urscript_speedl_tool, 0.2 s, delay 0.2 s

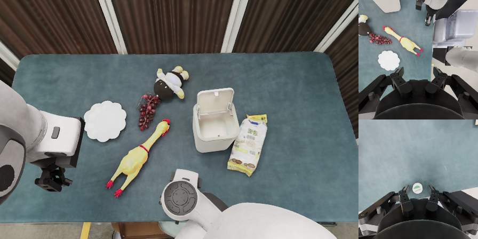R 1 820 38, 1 100 -1, 98 -1 -22, 56. L -263 543 123, 2 100 -5, -2 -5 -100, 85. Camera 843, -1 92 40, 100 1 0

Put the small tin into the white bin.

speedl(in_tool([-0.001, 0.001, -0.002, 0.00, 0.00, 0.00]), a=5) # right
rq_move(85) # right
speedl(in_tool([0.000, 0.000, 0.000, 0.00, 0.00, 0.00]), a=5) # left
rq_move(0) # left
